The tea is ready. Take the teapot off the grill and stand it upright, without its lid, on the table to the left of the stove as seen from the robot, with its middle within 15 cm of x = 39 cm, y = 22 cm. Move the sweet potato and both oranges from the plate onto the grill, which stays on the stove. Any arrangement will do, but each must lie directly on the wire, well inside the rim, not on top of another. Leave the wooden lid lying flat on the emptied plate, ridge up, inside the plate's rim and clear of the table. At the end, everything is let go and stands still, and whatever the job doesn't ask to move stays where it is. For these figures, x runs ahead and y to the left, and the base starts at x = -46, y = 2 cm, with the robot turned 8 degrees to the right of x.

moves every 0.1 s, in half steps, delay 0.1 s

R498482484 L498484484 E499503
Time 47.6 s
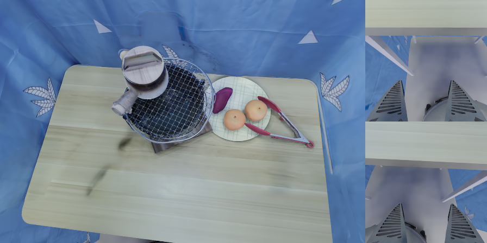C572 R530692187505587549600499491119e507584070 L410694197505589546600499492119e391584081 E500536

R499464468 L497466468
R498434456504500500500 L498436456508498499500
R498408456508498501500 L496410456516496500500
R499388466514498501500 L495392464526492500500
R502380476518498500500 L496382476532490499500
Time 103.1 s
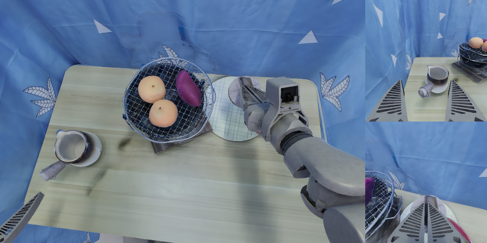C572 R537631319486564576599503516004e547585174 L389621248510543590599499489118e402527110 E500536

R498604516492502497497
R501596512496502496497
R504582504
R506568501
R506550501
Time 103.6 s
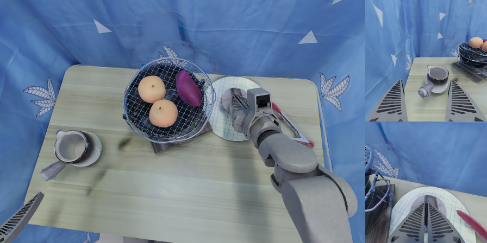C572 R536653321487567573599502515004e544585177 L389621248510543590599499489118e402527110 E500536

R504536500
R502522500
R502514500
R502508500
R502504500
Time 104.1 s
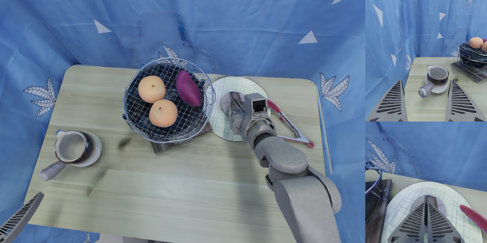C572 R536658321488567573599502515004e544585177 L389621248510543590599499489118e402527110 E500536

hold
hold
hold
hold
R500504498498500500527
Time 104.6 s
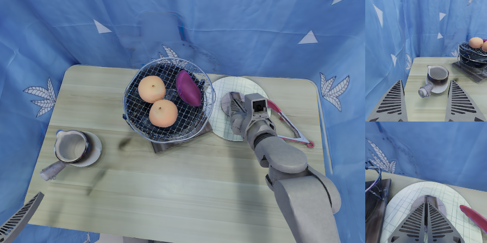C572 R536658321488567573599502515004e544585177 L389621248510543590599499489118e402527110 E500536

R502504498498500500527
R503482488500500500520
R504458480
R507442471
R507438465
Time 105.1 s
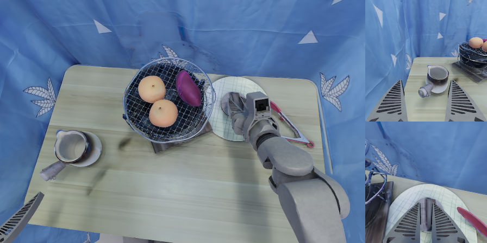C572 R537651319487567573599502515029e545585174 L389621248510543590599499489118e402527110 E500536

R508424455498500502519
R507412445498500500519
R506404439498500500525
R504402437498500500517
R503422449498500500516
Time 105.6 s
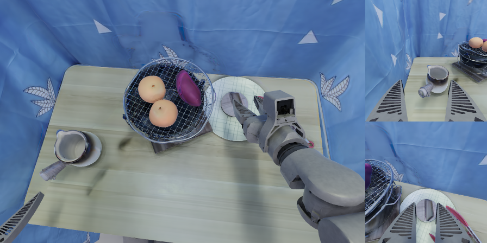C572 R539627308488567573599502515061e547585169 L389621248510543590599499489118e402527110 E500536

R499444464498500502509
R500474480498500502505
R497494490
R495502494
R497500494
